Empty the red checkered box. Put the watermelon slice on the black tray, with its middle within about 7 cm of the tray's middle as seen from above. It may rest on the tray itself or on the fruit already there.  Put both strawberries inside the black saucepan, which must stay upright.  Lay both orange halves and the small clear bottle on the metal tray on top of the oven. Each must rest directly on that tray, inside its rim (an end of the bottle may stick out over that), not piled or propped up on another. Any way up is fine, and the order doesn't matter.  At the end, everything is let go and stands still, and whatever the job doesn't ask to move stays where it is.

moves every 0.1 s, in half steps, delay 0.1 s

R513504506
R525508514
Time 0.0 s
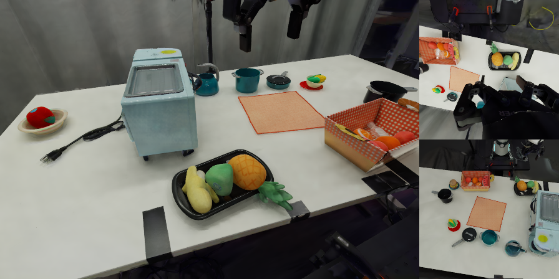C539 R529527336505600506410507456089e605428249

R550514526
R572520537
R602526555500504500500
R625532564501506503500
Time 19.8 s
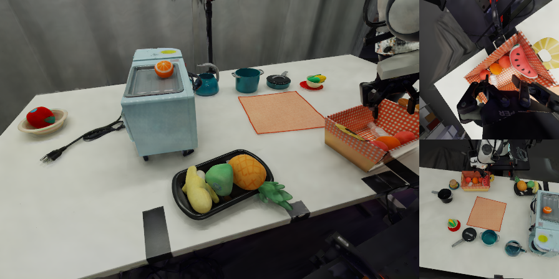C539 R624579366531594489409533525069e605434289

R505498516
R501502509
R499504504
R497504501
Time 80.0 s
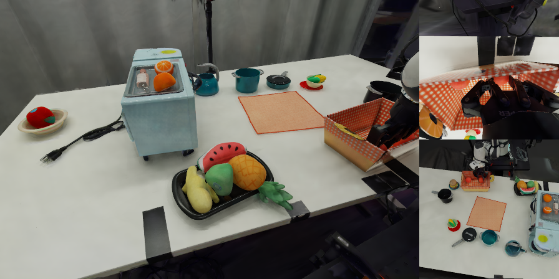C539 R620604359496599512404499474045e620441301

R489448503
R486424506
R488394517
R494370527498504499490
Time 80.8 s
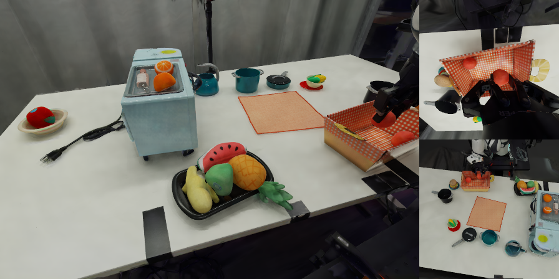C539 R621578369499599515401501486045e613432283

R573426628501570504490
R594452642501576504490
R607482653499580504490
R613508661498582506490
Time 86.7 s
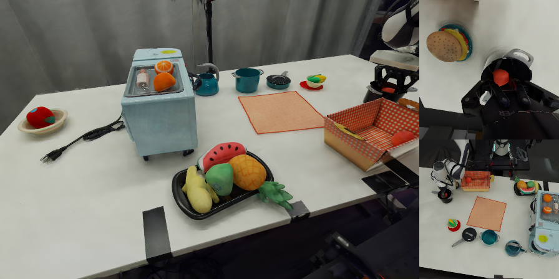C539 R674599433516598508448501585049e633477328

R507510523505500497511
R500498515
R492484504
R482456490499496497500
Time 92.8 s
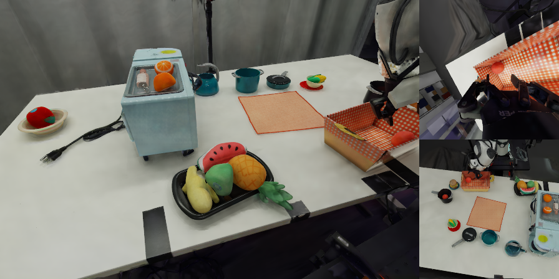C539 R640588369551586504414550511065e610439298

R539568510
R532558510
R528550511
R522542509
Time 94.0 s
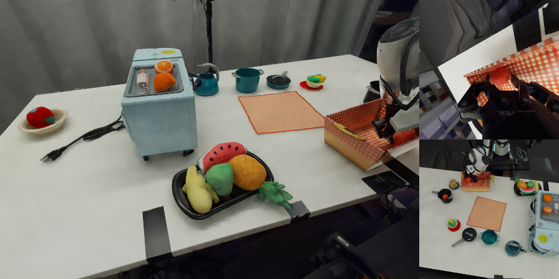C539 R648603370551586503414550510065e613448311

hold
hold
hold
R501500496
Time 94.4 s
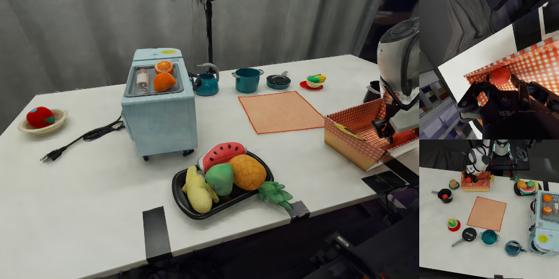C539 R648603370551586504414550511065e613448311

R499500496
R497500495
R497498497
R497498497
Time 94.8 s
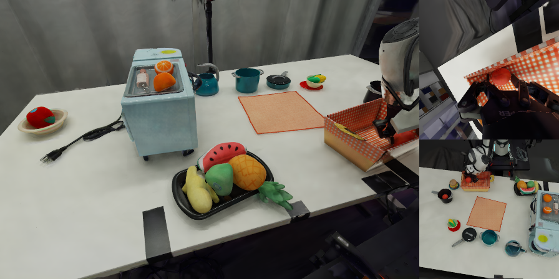C539 R648604370550586504414550512065e614448311

hold
hold
R497496501
R497496501
R497496501
R497496501
R499496502
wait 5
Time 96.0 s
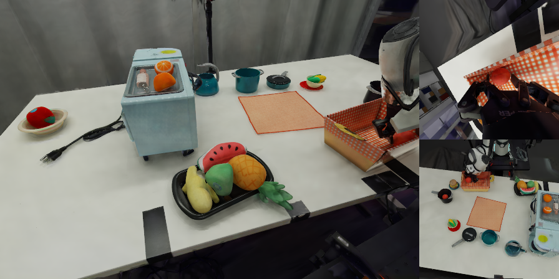C539 R648603370550586504414549512065e614447310

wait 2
R501500496500500500460
R501502496500500500460
R501500498500500500460
R503500499500500500460
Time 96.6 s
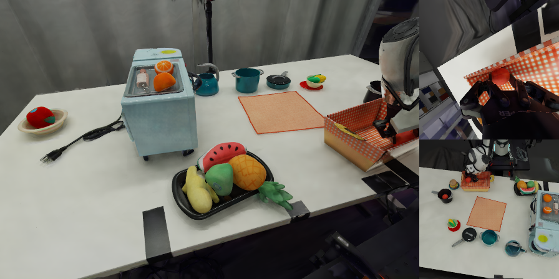C539 R648603370550586504414549512044e614447310

R502500501501500498460
R502500501501500498460
R492488498501500498460
R484478497
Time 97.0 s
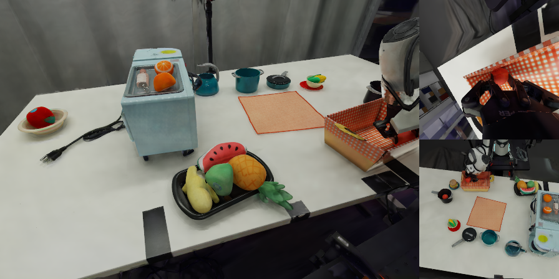C539 R648603370550586504414549512044e613447310

R469456499
R458440501
R446412510
R438394516
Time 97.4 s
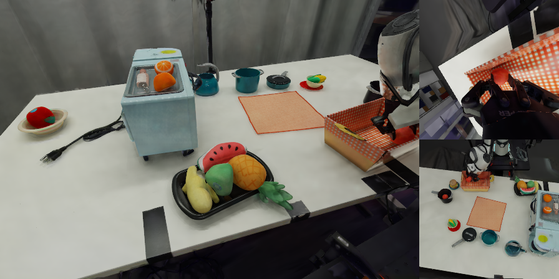C539 R643597371550586506414549513044e612443305

R439376529494508506490
R442366538489516513490
R465372552487524521490
R483384568487530527490
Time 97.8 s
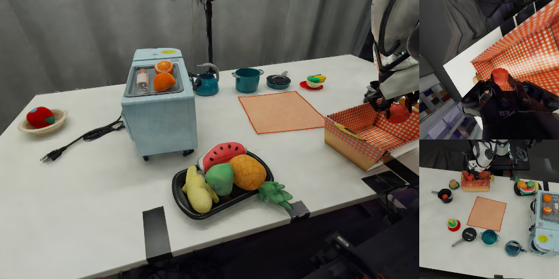C539 R635579377546589501413545519044e610437296

R513408592487534534490
R536428612488538538490
R564454631489542543490
R579476648492544546490
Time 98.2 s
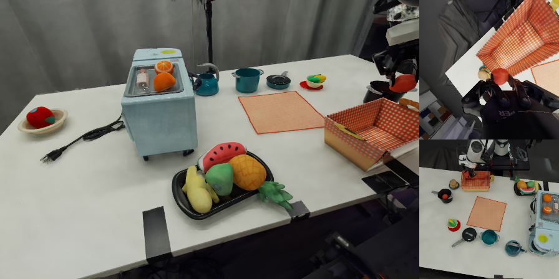C539 R640562388531595491413532537044e612437295

R590504660493546548490
R596522668495546551490
R594540670499546550490
R591552671501544551490
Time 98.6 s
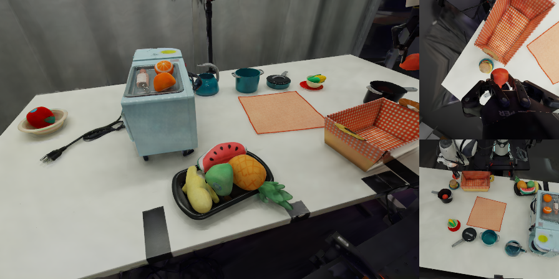C539 R656558407507599486420514559044e622448308

R572568652503536543490
R556580637505528537490
R530588612506516529490
R510594589504508522490
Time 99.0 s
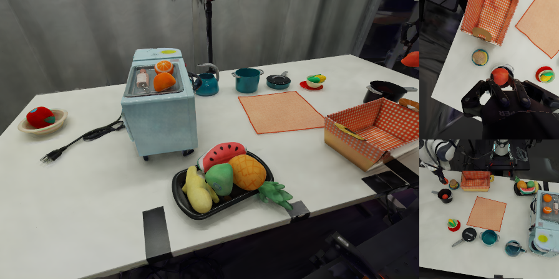C539 R670564423489599489432501573044e633465321

R494584567502502515490
R484570552500500513490
R477548533501498511490
R473532519501500511490
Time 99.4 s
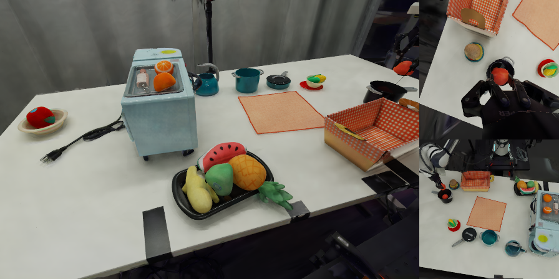C539 R672573429486599490433498574044e637477327

R473522513501500509490
R474518511501500509490
R474518511501500509490
R476518511501500509490
R476518511501498509490
R476518511501498509490
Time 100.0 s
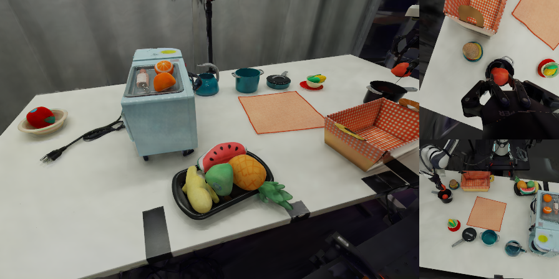C539 R671574429485598490433497574044e637479327

R481518509500498506490
R487516507
R494512505
R499506504
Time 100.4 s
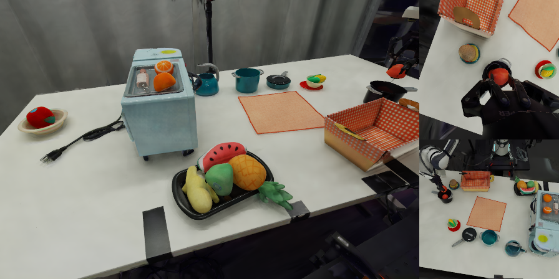C539 R668576430482598491433495574044e637480328

hold
hold
R503496499
R503496497
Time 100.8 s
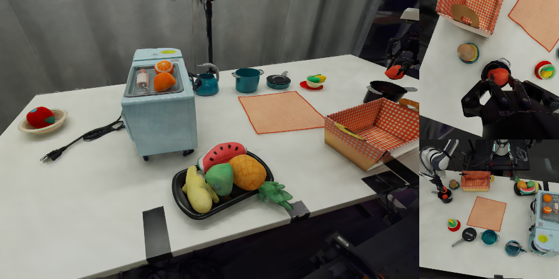C539 R668576431482598491433495574044e637481328

R503500497
hold
hold
hold
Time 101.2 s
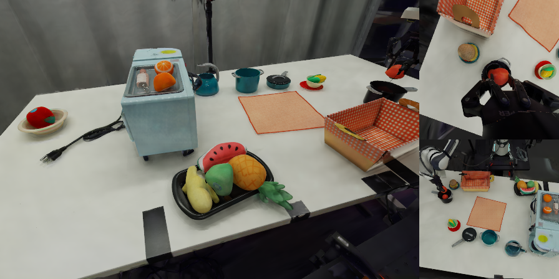C539 R668576430482598490433495574044e637481328

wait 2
R498512499
R497524501
R497546501
R499562504
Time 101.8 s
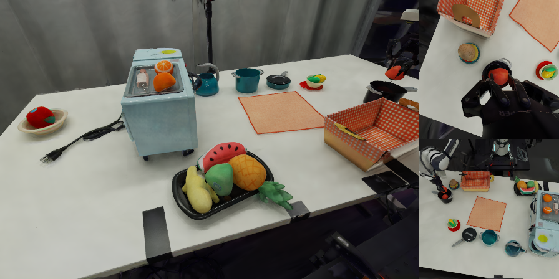C539 R668578430482598489433496574044e637483329

R500570506
R501572511
R503566511
R500560513505500497490
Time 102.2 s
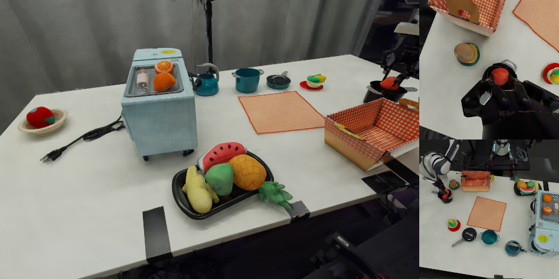C539 R667588428482598488433497574044e637486330

R502548513507500498490
R502540513507502498490
R502532513507502498490
R503526511505502497490
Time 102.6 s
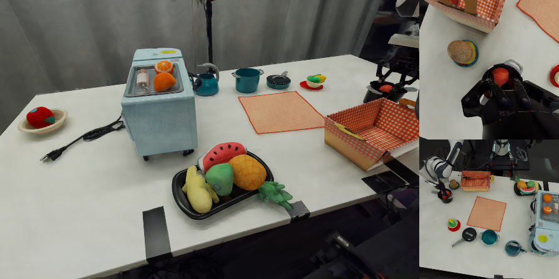C539 R667595428482598488433496574044e637490331

R503518511
R503510511
R504506514507500498517
R504504514507500498517
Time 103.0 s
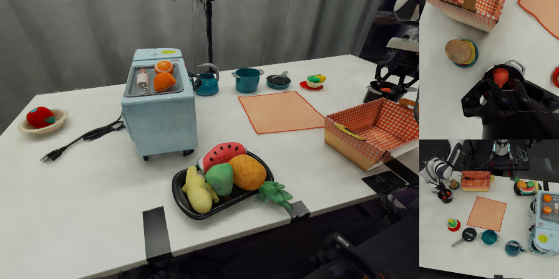C539 R667597428482598488433497574043e637490331

R504504514507500498517
R502504513505502497511
R502492507
R502478501
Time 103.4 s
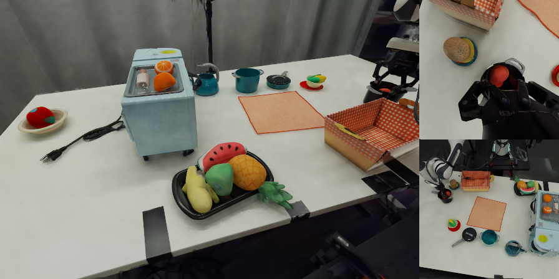C539 R667597430483598490433496574061e637490331

R503452503
R505428504
R494394505500500500529
R480370496497500501529
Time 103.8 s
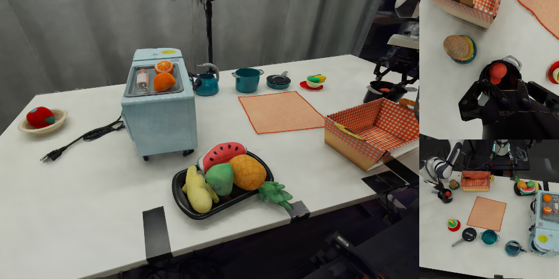C539 R668591432484598492432495574062e637488330

R468362490495502503527
R459362485495502503518
R455382482493504502509
R457402478491504501500
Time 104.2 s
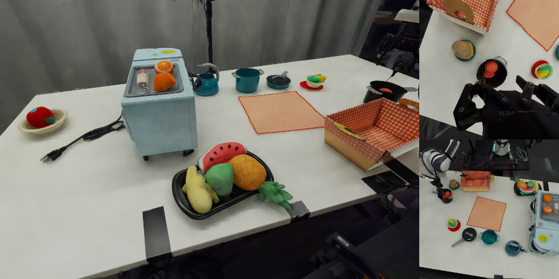C539 R665573435484598494431493572089e635481329

R462432475491506501500
R466454475491506501500
R478474470491506501500
R485484466491506501500
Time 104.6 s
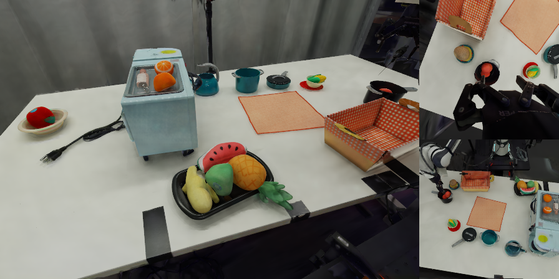C539 R661565435484598493431493572089e633477328

R492488466491506501500
R493486469493506502500
R494484473493506502500
R494484473493506502500
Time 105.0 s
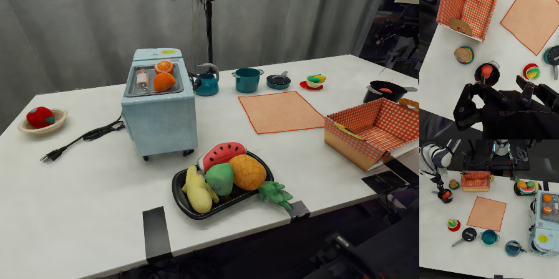C539 R660566434483598492431494572089e632476328

R495484475494506500500
R495484475494506500500
R495484477496504501500
R497486482
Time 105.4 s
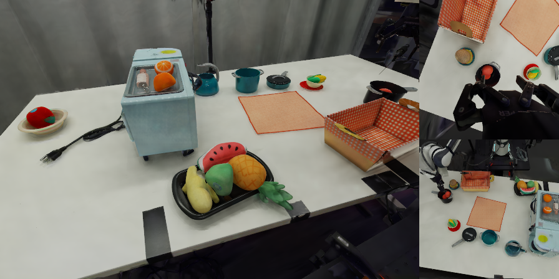C539 R659565432483598491432495573089e632475327

R500492487
R500498494
hold
R499506502
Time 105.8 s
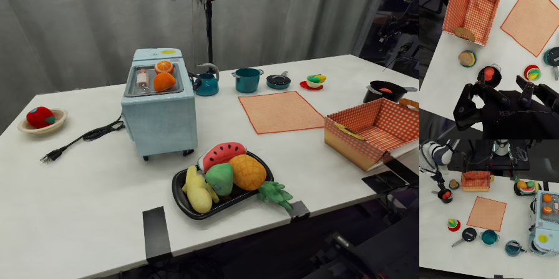C539 R659563430483598490433495574089e632472326

R501504504
R500502506
R501502509
R501502509
R502502507
R504502508
R504502508
R504502508
R504502508
R505502506
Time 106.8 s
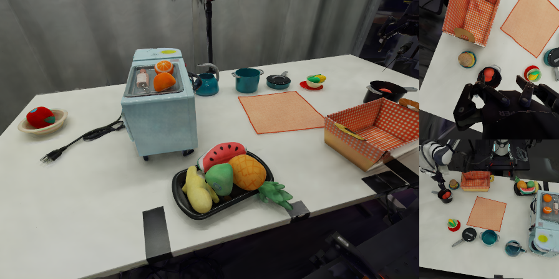C539 R659563430482598490433495574089e632472326

R505504506
R505504506
R503504505
R501504504
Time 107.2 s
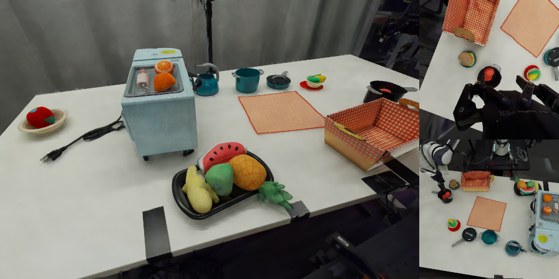C539 R659563431483598490433495574089e632472326

R501504503
hold
hold
hold
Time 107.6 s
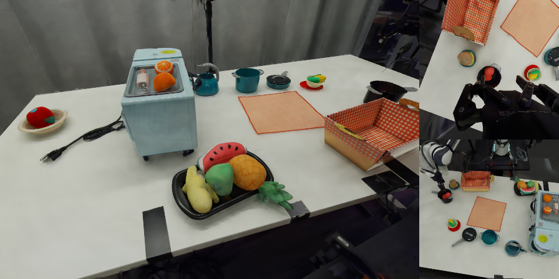C539 R659564431483598491433495574089e632473326

hold
hold
hold
hold
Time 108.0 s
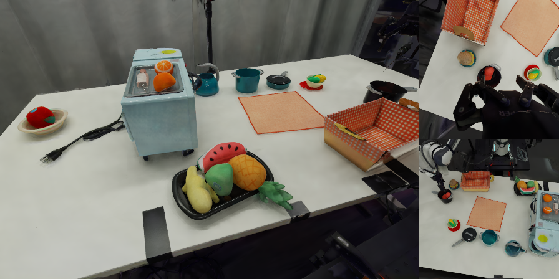C539 R659564431483598491433495574089e632473326

hold
hold
hold
hold
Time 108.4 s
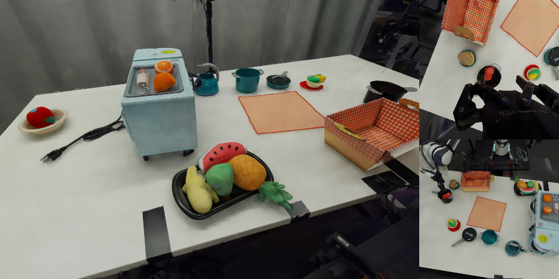C539 R659564431483598491433495574089e632473326

hold
hold
hold
hold
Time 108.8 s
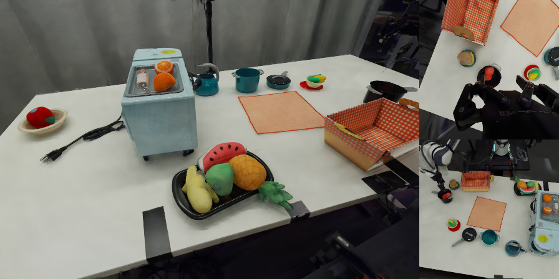C539 R659564431483598491433495574089e632473326

done
